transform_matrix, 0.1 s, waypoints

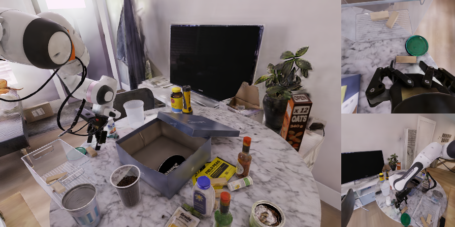R 450 364 33, -49 3 -87, 9 100 -1, 87. Camera 160 -420 578, 66 59 -47, 64 -77 -7
matrix: -0.866 0.085 -0.492 0.450 0.079 0.996 0.033 0.364 0.493 -0.011 -0.870 0.033; gripper: 0.087

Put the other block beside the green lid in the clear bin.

matrix: -0.863 0.088 -0.497 0.444 0.078 0.996 0.042 0.367 0.499 -0.003 -0.867 0.014; gripper: 0.088
